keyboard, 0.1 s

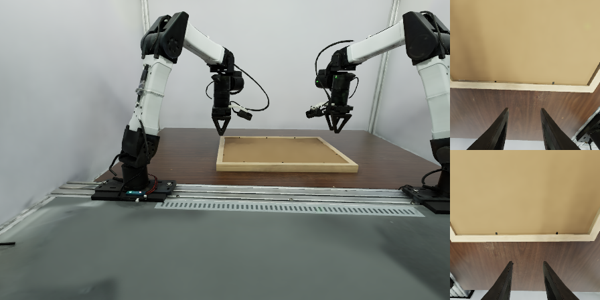R 410 202 873, 0 100 0, 2 0 100, 44. L -14 208 864, -2 100 -1, 1 -1 -100, 48. Camera 303, 0 31 95, 100 0 0

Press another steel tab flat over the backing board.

R> x1 L> d1 f7 w5 i1 q3
